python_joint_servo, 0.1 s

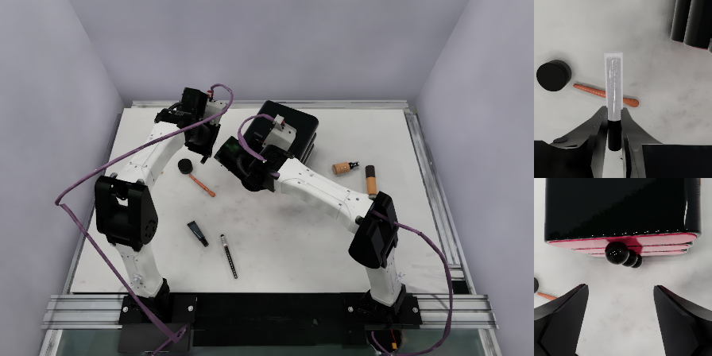R joints 56 115 112 -63 49 79, 346 19 219, 78 -19 -59, -42 -87 -27, 59. L joints -15 109 97 -49 3 8, 430 191 158, 45 -17 -88, -38 -92 -2, 14. Camera -147 7 965, 51 0 -86, 0 -100 0
right.servo_j([0.981, 2.014, 1.955, -1.101, 0.863, 1.371])
right.gripper.move(0.059)
left.servo_j([-0.262, 1.904, 1.689, -0.863, 0.057, 0.133])
left.gripper.move(0.014)

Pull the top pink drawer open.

right.servo_j([0.975, 2.054, 1.934, -1.038, 0.855, 1.351])
right.gripper.move(0.060)
left.servo_j([-0.255, 1.899, 1.712, -0.889, 0.106, 0.173])
left.gripper.move(0.000)
